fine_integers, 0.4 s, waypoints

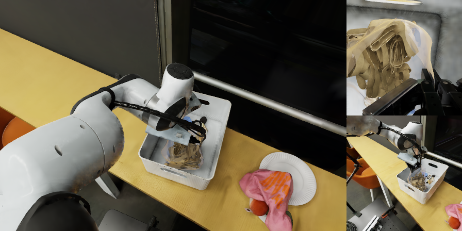R 613 193 186, -2 11 -99, -15 98 11, 7. Camera 231 -3 918, 53 24 -81, 41 -91 -1
61259,19288,18593,2293,-31129,-1759,723

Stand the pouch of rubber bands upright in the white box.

61856,19302,18597,2331,-31212,-1888,17
